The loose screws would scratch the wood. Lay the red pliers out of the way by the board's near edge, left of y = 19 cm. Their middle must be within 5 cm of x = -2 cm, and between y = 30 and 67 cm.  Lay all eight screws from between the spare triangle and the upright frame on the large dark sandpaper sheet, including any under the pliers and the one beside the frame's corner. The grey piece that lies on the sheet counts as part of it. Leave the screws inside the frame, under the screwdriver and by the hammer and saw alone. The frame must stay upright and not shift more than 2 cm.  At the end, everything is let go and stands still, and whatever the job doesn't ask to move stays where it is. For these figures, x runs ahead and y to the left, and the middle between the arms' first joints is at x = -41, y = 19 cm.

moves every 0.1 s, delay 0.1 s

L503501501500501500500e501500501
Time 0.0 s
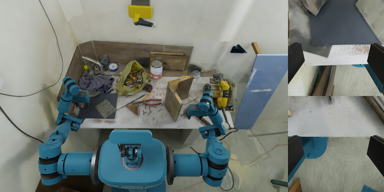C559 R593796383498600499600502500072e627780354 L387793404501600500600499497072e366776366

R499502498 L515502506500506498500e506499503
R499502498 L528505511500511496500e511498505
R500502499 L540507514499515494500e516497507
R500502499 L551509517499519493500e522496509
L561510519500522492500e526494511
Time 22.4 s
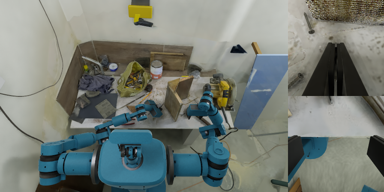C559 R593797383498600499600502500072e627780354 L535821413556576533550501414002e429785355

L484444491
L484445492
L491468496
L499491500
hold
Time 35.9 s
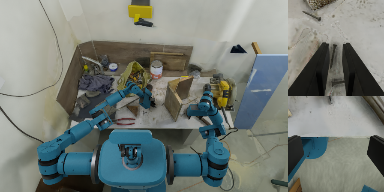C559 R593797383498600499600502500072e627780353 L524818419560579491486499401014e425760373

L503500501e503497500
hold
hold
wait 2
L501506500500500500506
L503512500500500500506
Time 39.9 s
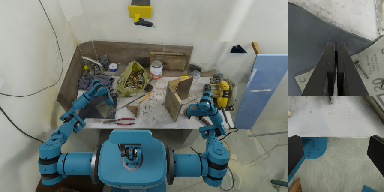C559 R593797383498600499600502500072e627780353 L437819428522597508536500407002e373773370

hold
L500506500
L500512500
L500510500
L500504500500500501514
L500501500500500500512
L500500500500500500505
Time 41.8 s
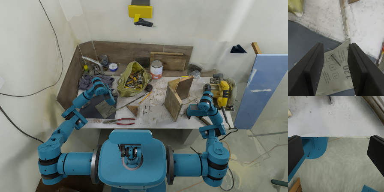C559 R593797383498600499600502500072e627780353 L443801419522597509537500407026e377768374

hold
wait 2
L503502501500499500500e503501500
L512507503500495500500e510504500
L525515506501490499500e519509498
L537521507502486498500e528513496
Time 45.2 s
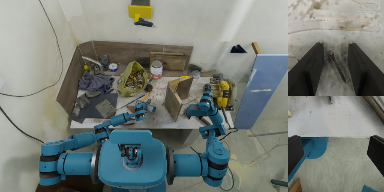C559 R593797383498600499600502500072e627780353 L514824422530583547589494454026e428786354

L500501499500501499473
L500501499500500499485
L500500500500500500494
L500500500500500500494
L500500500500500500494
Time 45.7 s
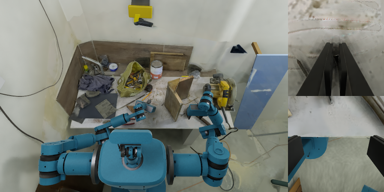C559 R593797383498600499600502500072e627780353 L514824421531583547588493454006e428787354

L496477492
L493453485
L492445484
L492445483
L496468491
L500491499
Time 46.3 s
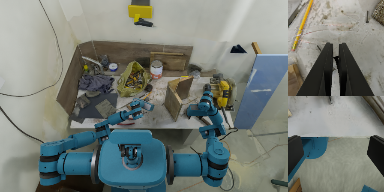C559 R593797383498600499600502500072e627780353 L510801414531583547588493454006e428783357

hold
hold
L489507502498499501494e493503501
L457522507493496504494e475508505
L418536512488492507494e451514509
L388540512485490509494e432515510
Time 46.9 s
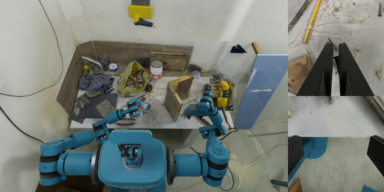C559 R593797383498600499600502500072e627780353 L492810416523589539591494460006e417784359

L371534507484489509494e421512507
L368523501485489509494e418506503
L379510496488491508494e424500500
L405500494492493506494e439497497
L442498495496495503494e462497497
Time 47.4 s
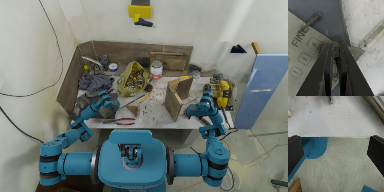C559 R593797383498600499600502500072e627780353 L429820415504598518597500477006e384788361

L478499498e485499498
L496500500
hold
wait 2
L500506500
L500512500
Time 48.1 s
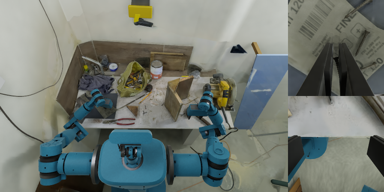C559 R593797383498600499600502500072e627780353 L424820415503598518598500479006e376787360

L499510499
L499504499499500500514
L500501500500500500512
L500500500500500500506
hold
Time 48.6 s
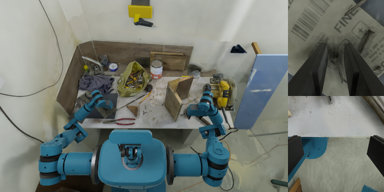C559 R593797383498600499600502500072e627780353 L424823415504598517598500479018e377788360

hold
hold
L507478500
L513456500
L517447502
L517447502
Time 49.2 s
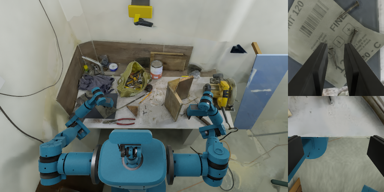C559 R593797383498600499600502500072e627780353 L427812414503599516598501479018e380784364

L511469502
L504491501
hold
hold
L510505502e506501500
L537515508502499498500e521504498
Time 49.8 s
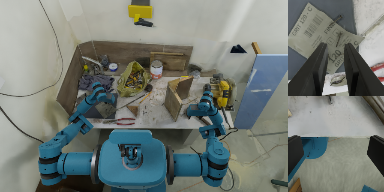C559 R593797383498600499600502500072e627780353 L432801415504598517598500479018e390778369

L570526512505498497500e540507496
L595533512508498496500e555508492
L609532509511500495500e563506488
L611525504513502495500e564502485
L603514499513504495500e559498484
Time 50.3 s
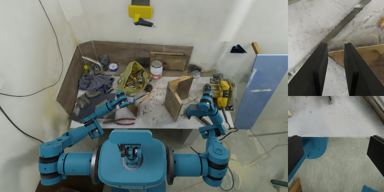C559 R593797383498600499600502500072e627780353 L481816422511593535598495481018e412780365

L584505495512505496500e547496485
L552500495508504497500e528497490
L520500496503502499500e510499496
L503500499
hold
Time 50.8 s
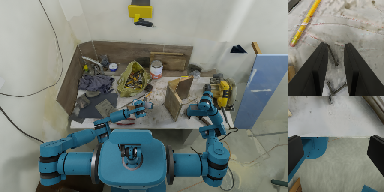C559 R593797383498600499600502500072e627780353 L505817421518588545596494474018e428780360

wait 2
L499506501500499500500
L499512501
L498515500500498500500
L498511500e504510490
L499508500e505509489
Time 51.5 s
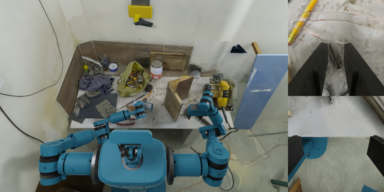C559 R593797383498600499600502500072e627780353 L504822421516587546597494477018e427781359

L501507499
L500506500
L500504500
L500502499500500500482
L500501500500500500482e503503496
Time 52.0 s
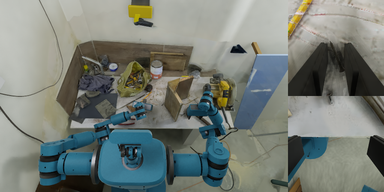C559 R593797383498600499600502500072e627780353 L504825421516588545597494477006e428784356

L500501500499500500494
hold
hold
hold
L496482500
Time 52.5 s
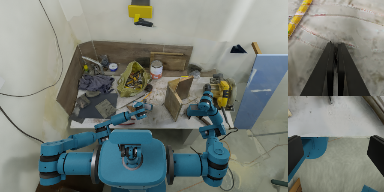C559 R593797383498600499600502500072e627780353 L504824421516588545597494477003e429784356

L491465500
L491458502
L491458501
L495475501
L499493501
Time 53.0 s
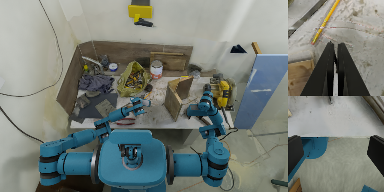C559 R593797383498600499600502500072e627780353 L500808421516588545597494477003e428779360

hold
hold
L490505502499500501497e493503501
L462516506495499503497e475509504
L427526508490499504497e453515507
L400528509488499505497e434518506
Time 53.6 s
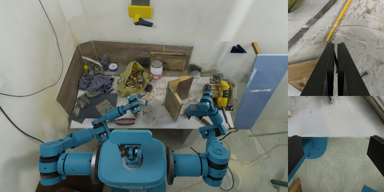C559 R593797383498600499600502500072e627780353 L484813423513592538597495477003e417781362

L385524507489499506497e424515504
L383514502490499505497e421510500
L393504497492500504497e428505497
L415498496495501503497e442501495
L448497497498500502497e464499496
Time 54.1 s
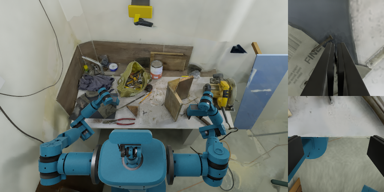C559 R593797383498600499600502500072e627780353 L429819423505597522597500477003e385786362

L480498499e486499498
L497500499
hold
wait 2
L500506500
L499512500
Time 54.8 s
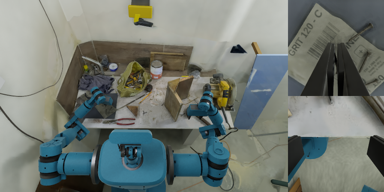C559 R593797383498600499600502500072e627780353 L424819422505598521597500478003e378787361

L499510500
L500504500500500500514
L500501500500500500512
L500500500500500500505
hold
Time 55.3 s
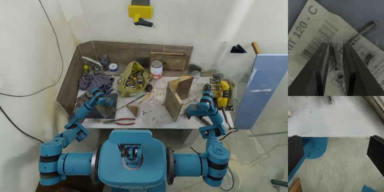C559 R593797383498600499600502500072e627780353 L424822422505598521597500477014e378787361

hold
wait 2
L507478500500500500506
L513456500500500500506
L517446502
L517447501
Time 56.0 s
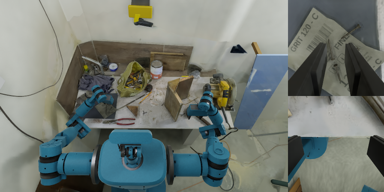C559 R593797383498600499600502500072e627780353 L427811422504598521597501477020e381783365

L511469501
L504491502
hold
hold
hold
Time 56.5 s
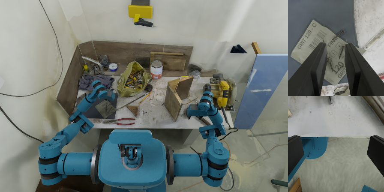C559 R593797383498600499600502500072e627780353 L431800422505598522597500477020e391778369

L515508498e510503499
L554525494500498499500e534510494
L599541485502497498500e562516487
L627542473505498497500e579516479
L634531464508499495500e581511473
L617514463510501493500e569504473
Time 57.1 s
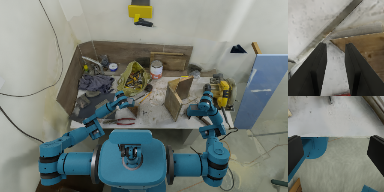C559 R593797383498600499600502500072e627780353 L481817414508595530598497483020e413782363

L575503473507502495500e544501481
L530500488502501498500e518499492
L506500498
hold
hold
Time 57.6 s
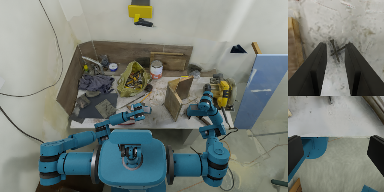C559 R593797383498600499600502500072e627780353 L501818406513593535598494481020e429783357

hold
L500506500500498500500
L502512499500496500500
L502515499500495500500
L501511499500497500500
L500507499
L500506500
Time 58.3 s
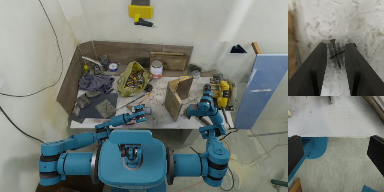C559 R593797383498600499600502500072e627780353 L501823407511593536599493487020e429785355

L500506500
L500505500
L500502500500499500480
L500500500500499500480
L500500500500500500491
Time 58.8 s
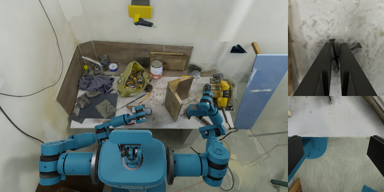C559 R593797383498600499600502500072e627780353 L501825407511592536599493487002e429785355

hold
hold
hold
L496483500
L491465500
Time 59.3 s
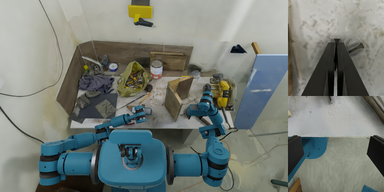C559 R593797383498600499600502500072e627780353 L501824406511593536599493487002e429785355

L491458501
L491458501
L495476501
L500493501
hold
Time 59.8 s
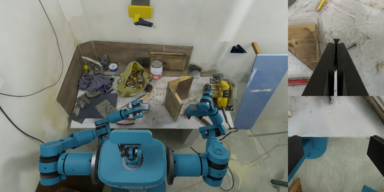C559 R593797383498600499600502500072e627780353 L497807407511593536599493488002e428779360

hold
hold
L489505502498500501498e492503502
L459516505494500503498e472511504
L423527507489499504498e447520505
L395530507487499504498e427523504
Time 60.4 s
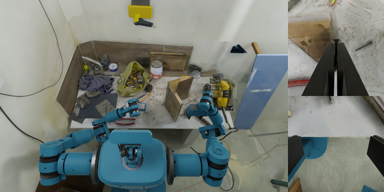C559 R593797383498600499600502500072e627780353 L480813408508596528599496488002e416782361

L379524504488499504498e415521499
L376513499490499504498e413514495
L386503494492500503498e420507491
L409497493495500503498e436501490
L444495495e460499493
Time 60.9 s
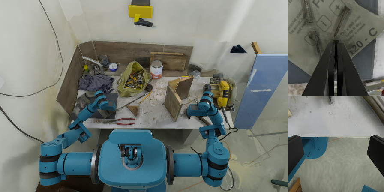C559 R593797383498600499600502500072e627780353 L421819407501599510599500488002e381789359

L479497498e484500496
L496500500
hold
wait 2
L500506499
L500512499
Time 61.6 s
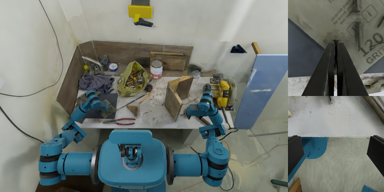C559 R593797383498600499600502500072e627780353 L416819406501599510599500488002e373789358

L500510499
L499504500500501500514
L499501500500501500512
L500500500500500500505
hold
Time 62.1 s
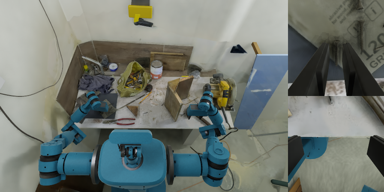C559 R593797383498600499600502500072e627780353 L416822406501599510599500487013e373790357

hold
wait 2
L505483493
L511465486
L514458486
L514458485
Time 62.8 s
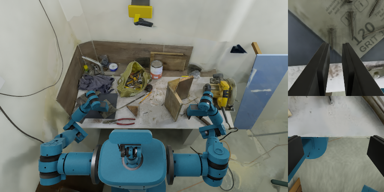C559 R593797383498600499600502500072e627780353 L419811401500600510599501487013e377788359

L509476492
L504494499
hold
hold
L506501502500502500500e503499501
L523505505500508498500e510499502
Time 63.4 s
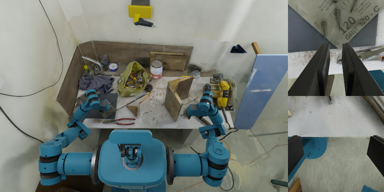C559 R593797383498600499600502500072e627780353 L422805399501599510599500486013e384785363

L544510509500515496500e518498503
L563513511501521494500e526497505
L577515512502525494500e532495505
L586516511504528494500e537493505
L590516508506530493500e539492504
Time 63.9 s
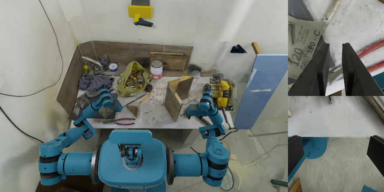C559 R593797383498600499600502500072e627780353 L457812405516598510584491447013e396784365

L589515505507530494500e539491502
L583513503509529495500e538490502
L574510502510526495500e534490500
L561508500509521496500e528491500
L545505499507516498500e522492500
